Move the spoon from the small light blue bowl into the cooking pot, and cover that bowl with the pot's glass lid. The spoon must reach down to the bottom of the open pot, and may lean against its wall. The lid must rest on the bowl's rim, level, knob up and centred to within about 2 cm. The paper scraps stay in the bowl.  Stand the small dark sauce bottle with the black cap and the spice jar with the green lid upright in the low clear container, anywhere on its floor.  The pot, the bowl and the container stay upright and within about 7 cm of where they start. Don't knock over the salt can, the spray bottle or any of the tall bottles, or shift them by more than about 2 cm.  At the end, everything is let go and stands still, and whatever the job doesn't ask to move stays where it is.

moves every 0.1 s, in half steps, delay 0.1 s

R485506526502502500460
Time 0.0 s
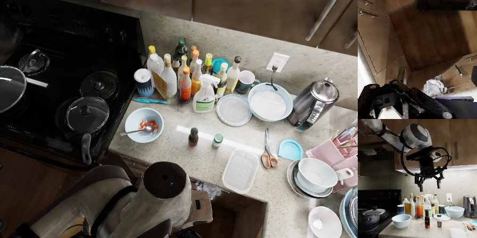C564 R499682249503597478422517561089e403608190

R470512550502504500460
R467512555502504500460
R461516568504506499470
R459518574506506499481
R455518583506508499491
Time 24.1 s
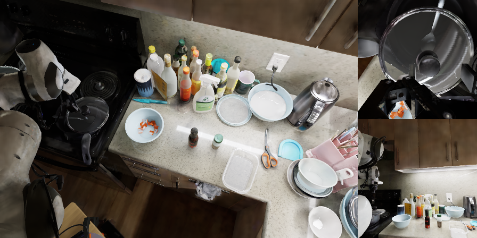C564 R393713371499600501467498594065e416623253

R519500493
R513500494
R509500493
R507500493
R507500493
R507500493
R507500493
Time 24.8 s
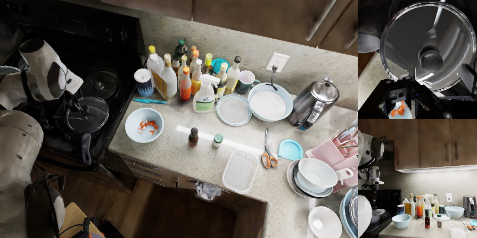C564 R395713370499600501466499594065e416623253

R504498497
hold
hold
hold
R496498503
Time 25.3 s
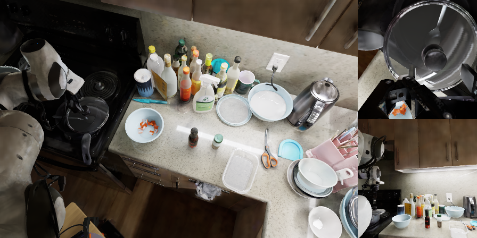C564 R396713369500600500465500594065e417623253

R496500503
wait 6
R500524502
R500540502
R501544504
R499550504
R499548506
R499544508
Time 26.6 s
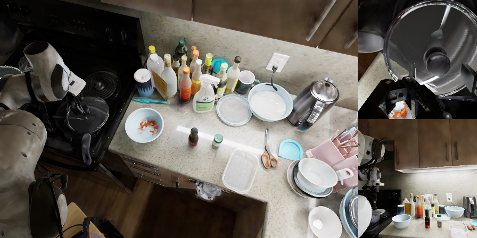C564 R396718369500600497465503594065e417624255

R499538508506502499500
R499528508506502499500
R499526506506502499500
R499524506506502499500
R499528506506502501500
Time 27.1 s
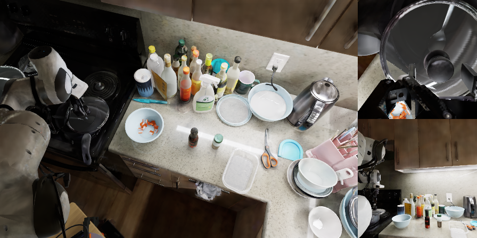C564 R396723369500600497464503593065e417625256

R499530506506502501500
R499526506506502501500
R499520506506504499500
R499514506506504499500
R499510506506504499500
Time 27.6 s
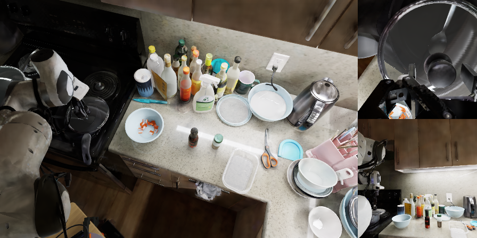C564 R396725369500600497464503593065e417626257

R499510506506504499500
R499510506506504499500
R501508504
R500506502
hold
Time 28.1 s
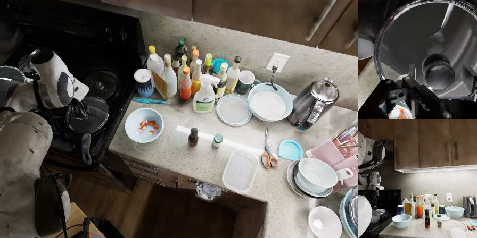C564 R395726370500600499465501594065e417626257

hold
hold
R500496498
R502496498
R502496498
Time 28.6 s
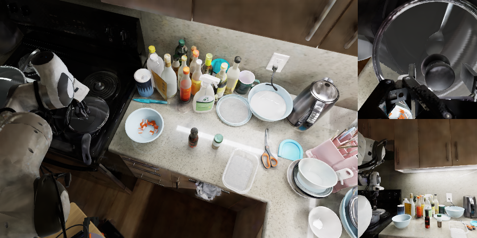C564 R395727370500600500466500594065e417626257

R502496498
R502496498
hold
hold
hold
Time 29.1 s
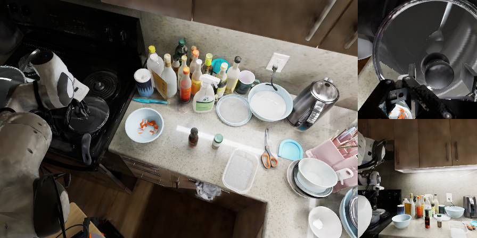C564 R396726370500600500466500594065e417625257

hold
R500502498500500500460
R500502498500500500460
R500500498500500500460
R500500500500500502460
R500500500500500502460
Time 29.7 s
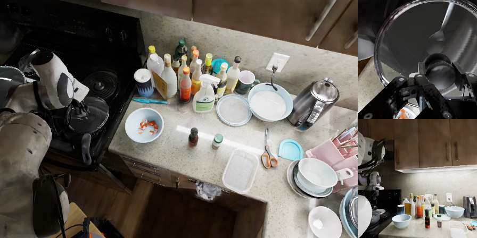C564 R396726370500600500466500594038e417625256

R500500500500500502465
R500500500500500502465
R502478500500500502465
R506454499
R538434497500498502490
R570416493
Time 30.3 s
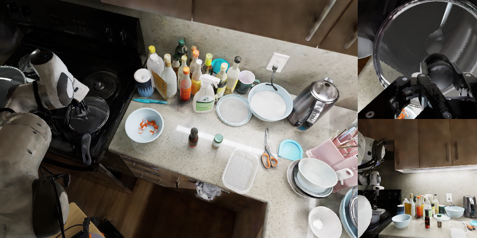C564 R397725370501600501466499594035e417625256

R591426488496492503490
R599442487496488503490
R595462485496486503490
R563478488497488504490
R559490486497486504490
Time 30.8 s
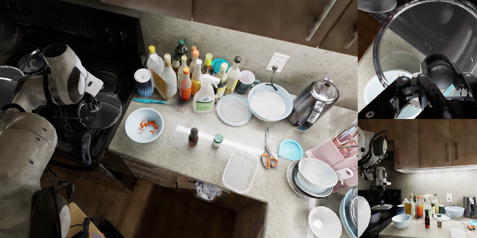C564 R415716369502600502463499593035e421621251

R561496486497484504490
R573498488497482504490
R557496490499486504490
R562500494499486504490
R564504496501484504490
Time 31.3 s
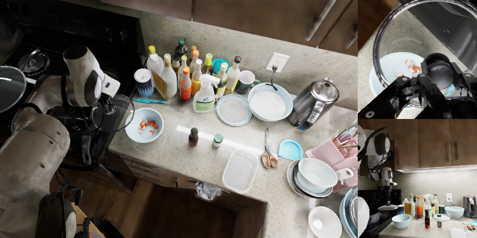C564 R430718367502600499456502590035e425621250

R572510496501482506490
R557506501503486506490
R561514504503486506490
R561520506503486506490
R570526507503484506490
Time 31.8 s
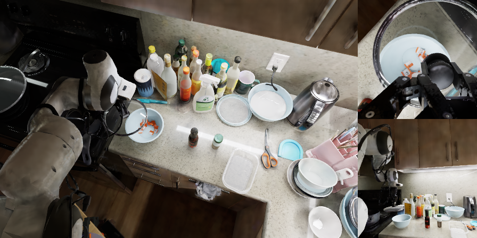C564 R442720364502600498450502587035e428621250

R554522511503486506490
R550530513503488506490
R543534517505488505490
R537536517504490503490
R532534516503490504490
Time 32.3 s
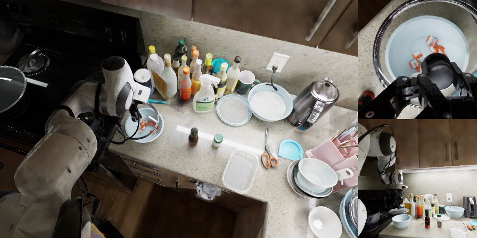C564 R455727363502600499445502583035e432623251

R520522517503492504490
R515518518503494504490
R509516519504496503490
R507516519504496503490
R507518519504496503490
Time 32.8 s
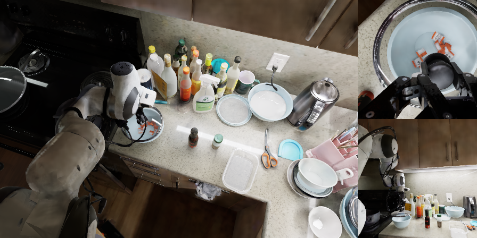C564 R458732362501600498444502583035e434625253

R506518517503496504490
R506518517503496504490
R506516517503496504490
R506512517504496501490
R504506518504496501490
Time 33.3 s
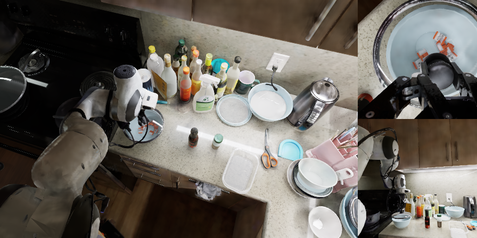C564 R459736362501600498444502583035e434626254

R502502518504496501490
R502498516502494502490
R502498516502494502490
R502496516
R502496516
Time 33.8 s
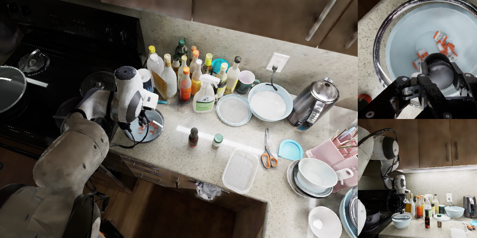C564 R459736363501600499443502582035e435626254

R502498516
R502498516
R500498514
R499500510
R497500504
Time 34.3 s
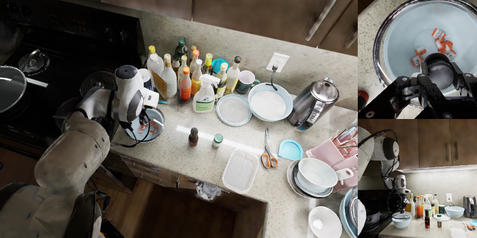C564 R460736364501600500442501581035e435626255

R496500501
R496500499
R496498497
R497498496
R497498496
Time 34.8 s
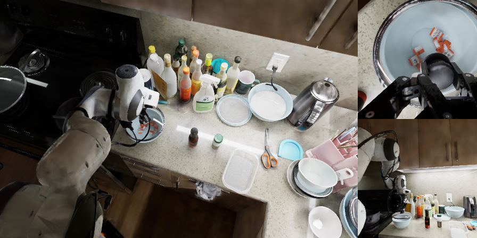C564 R460736365500600500442500581035e435627255

R499498496
R499498496
R499498496
R499498496
R499498496
R499498496
R499498496
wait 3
R500508498
R500516500
R500524500
R500530500
R500532500
R500534502
R501534504
